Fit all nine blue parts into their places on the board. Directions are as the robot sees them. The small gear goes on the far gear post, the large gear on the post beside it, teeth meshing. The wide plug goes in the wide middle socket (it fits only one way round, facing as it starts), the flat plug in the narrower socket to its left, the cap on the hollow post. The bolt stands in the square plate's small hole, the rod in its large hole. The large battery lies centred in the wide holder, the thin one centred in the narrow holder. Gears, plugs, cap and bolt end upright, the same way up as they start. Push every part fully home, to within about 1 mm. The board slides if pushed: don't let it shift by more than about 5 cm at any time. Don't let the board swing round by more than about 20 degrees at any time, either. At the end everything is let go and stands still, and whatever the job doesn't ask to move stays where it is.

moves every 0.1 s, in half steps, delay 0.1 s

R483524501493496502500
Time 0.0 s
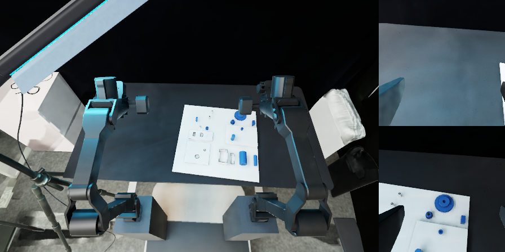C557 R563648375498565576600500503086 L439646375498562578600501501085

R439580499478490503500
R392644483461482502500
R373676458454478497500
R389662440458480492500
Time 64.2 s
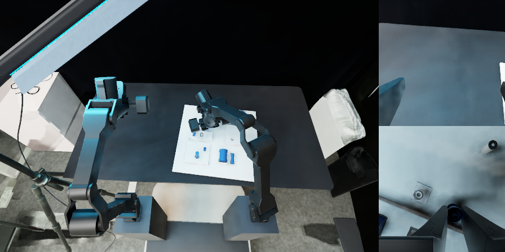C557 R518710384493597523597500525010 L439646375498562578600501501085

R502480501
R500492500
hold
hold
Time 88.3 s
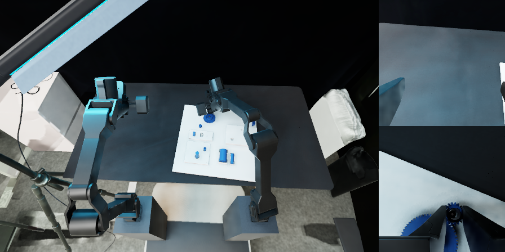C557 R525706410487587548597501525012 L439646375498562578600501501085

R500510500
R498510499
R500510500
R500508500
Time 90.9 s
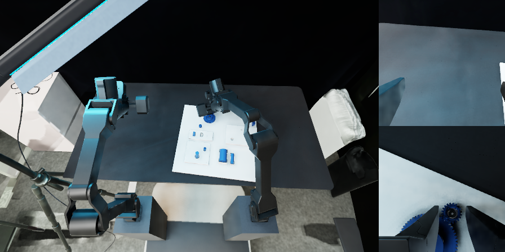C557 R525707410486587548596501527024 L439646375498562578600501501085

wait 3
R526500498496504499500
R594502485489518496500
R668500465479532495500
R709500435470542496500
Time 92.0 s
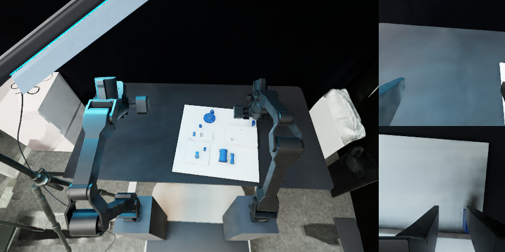C557 R574705392502596527600500491024 L439646375498562578600501501085

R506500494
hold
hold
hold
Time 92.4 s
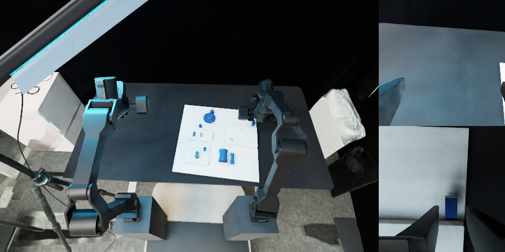C557 R576705390502597524599500488024 L439646375498562578600501501085

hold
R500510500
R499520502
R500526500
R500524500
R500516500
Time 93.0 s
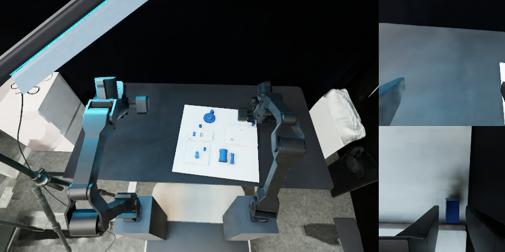C557 R576708390502597524599500488024 L439646375498562578600501501085

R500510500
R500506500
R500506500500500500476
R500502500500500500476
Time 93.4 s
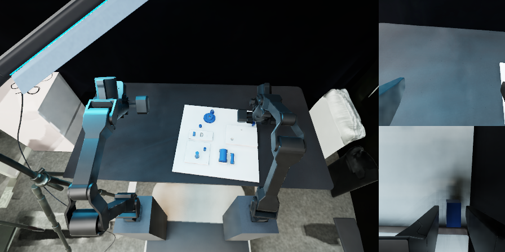C557 R576710390502597524599500488018 L439646375498562578600501501085

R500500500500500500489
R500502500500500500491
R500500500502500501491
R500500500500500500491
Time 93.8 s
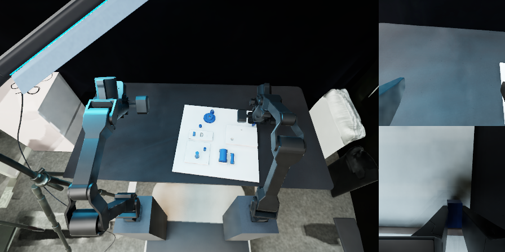C557 R576710390502597525599500488009 L439646375498562578600501501085

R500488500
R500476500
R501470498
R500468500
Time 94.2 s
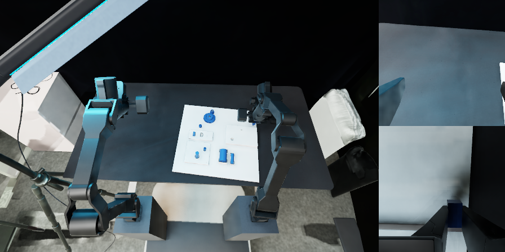C557 R576708390502597524599501488009 L439646375498562578600501501085

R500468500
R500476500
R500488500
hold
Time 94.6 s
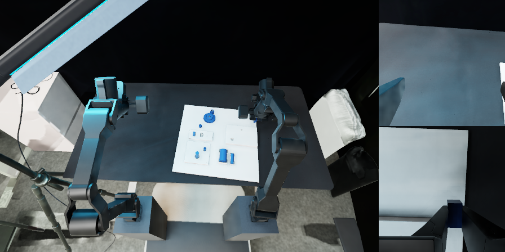C557 R576703390502597524599501488009 L439646375498562578600501501085

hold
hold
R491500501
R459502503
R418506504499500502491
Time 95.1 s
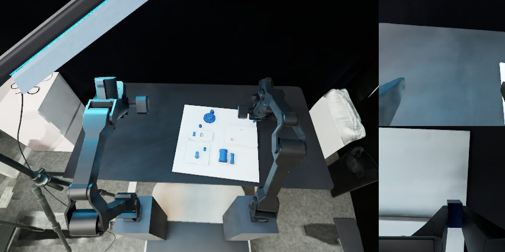C557 R574702390502597524599501489009 L439646375498562578600501501085

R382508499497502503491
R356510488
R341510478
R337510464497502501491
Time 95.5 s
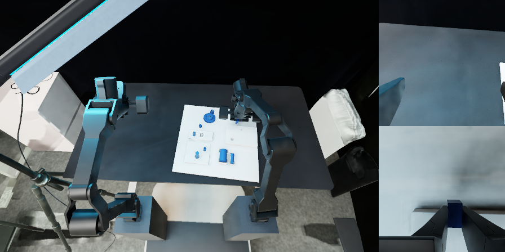C557 R546704388502597523599501488009 L439646375498562578600501501085

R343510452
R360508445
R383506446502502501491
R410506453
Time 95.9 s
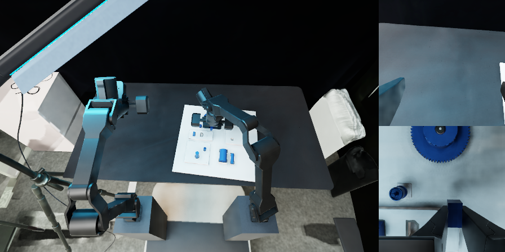C557 R520706379502597522599500487009 L439646375498562578600501501085

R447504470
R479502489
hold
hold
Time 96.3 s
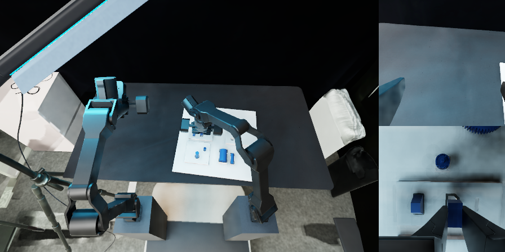C557 R510706374503597523599500487009 L439646375498562578600501501085

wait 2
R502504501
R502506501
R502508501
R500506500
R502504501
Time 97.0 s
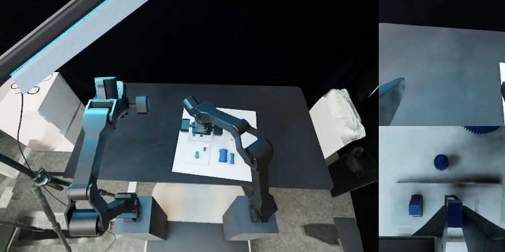C557 R511707374503597523599500486009 L439646375498562578600501501085

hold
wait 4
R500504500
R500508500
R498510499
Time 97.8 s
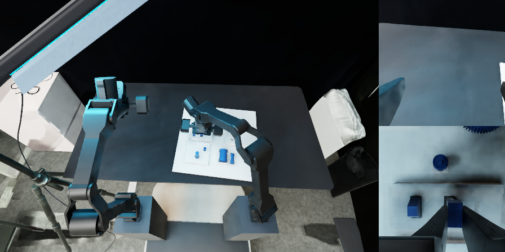C557 R511708374503597523599500486009 L439646375498562578600501501085

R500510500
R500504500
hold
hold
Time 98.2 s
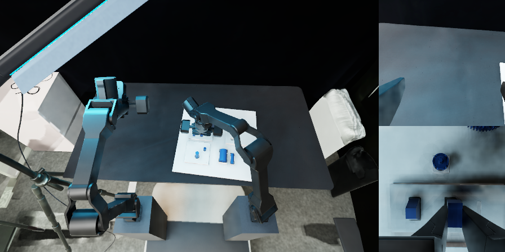C557 R511709374503597523599500486009 L439646375498562578600501501085

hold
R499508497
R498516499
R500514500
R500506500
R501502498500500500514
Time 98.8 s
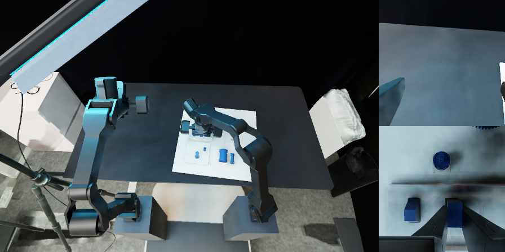C557 R511711374503597523599500486009 L439646375498562578600501501085

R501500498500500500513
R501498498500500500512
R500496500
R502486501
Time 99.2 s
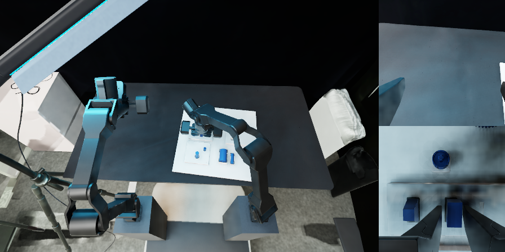C557 R511711374503597523599500486020 L439646375498562578600501501085

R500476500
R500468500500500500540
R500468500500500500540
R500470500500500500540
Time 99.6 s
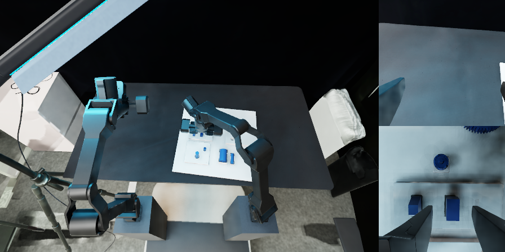C557 R511707374503597523599500486046 L439646375498562578600501501085

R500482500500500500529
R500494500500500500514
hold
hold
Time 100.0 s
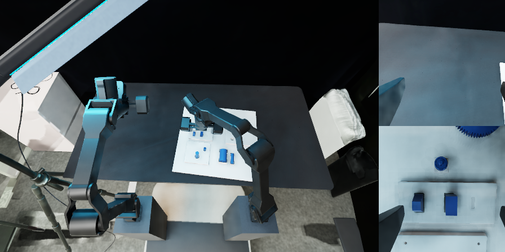C557 R511704374503597523599500486086 L439646375498562578600501501085

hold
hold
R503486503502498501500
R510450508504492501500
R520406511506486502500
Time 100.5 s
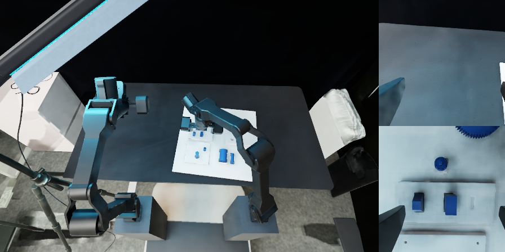C557 R511700375502597524599501488085 L439646375498562578600501501085

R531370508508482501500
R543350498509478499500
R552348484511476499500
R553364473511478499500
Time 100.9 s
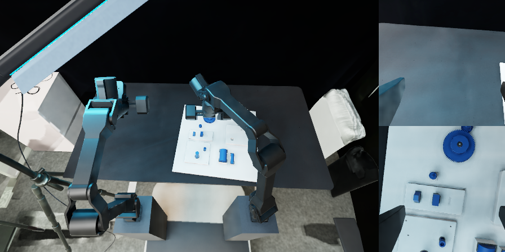C557 R518676376499596529600501501085 L439646375498562578600501501085

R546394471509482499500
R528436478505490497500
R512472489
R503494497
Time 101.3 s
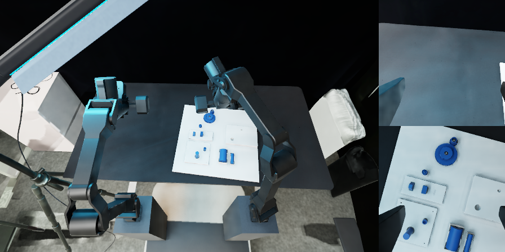C557 R525657372496594533599501512085 L439646375498562578600501501085

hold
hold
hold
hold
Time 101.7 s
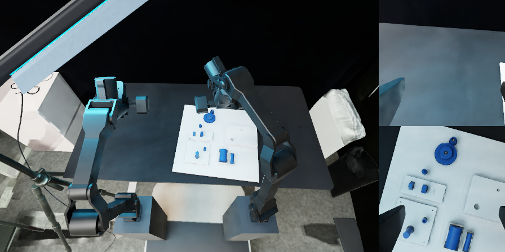C557 R525657371496594533599501512085 L439646375498562578600501501085

hold
hold
hold
hold
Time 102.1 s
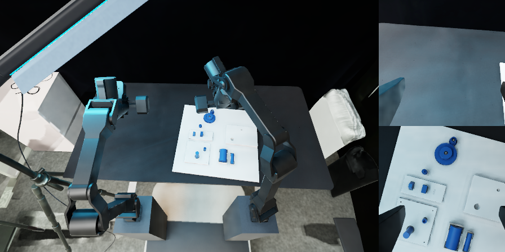C557 R525657371496594533599501512085 L439646375498562578600501501085

hold
hold
hold
hold
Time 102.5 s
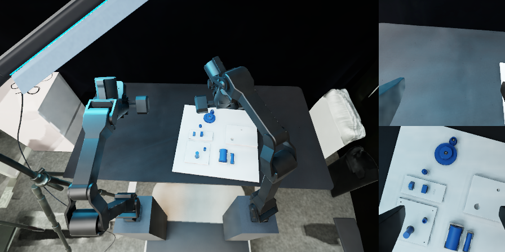C557 R525657371496594533599501512085 L439646375498562578600501501085

done
